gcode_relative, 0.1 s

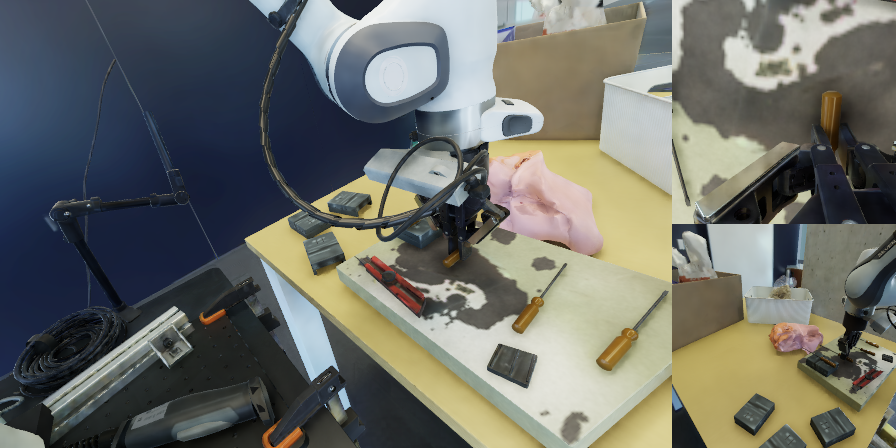R 616 -96 66, 2 0 -100, -5 100 0, 13. Camera 294 -361 377, 39 78 -49, 81 -55 -22

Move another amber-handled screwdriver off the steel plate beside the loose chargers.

G91 G1 X0.6 Y8.9 Z8.9 A-0.1 B0.0 C2.1 S0.3
